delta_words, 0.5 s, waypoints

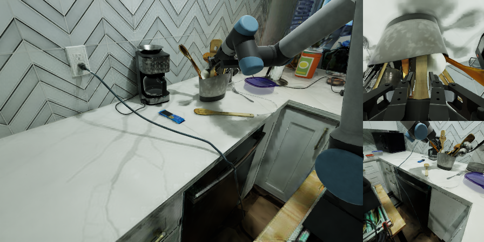R 174 253 912, -20 70 68, -96 0 -28, 24. Camera 456, 2 54 84, 100 -3 0

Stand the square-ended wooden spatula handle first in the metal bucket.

R down 4 tipaway 0 close 24
